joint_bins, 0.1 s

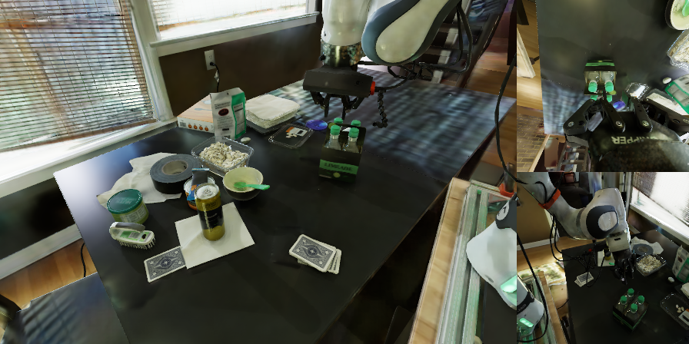R joints -5 -7 -11 -152 -39 150 94, 428 -157 220, 9 -33 -94, 97 25 0, 42. Camera 190 486 526, 50 -63 -60, -80 -60 -4

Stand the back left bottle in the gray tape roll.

127 130 128 128 127 130 129 121
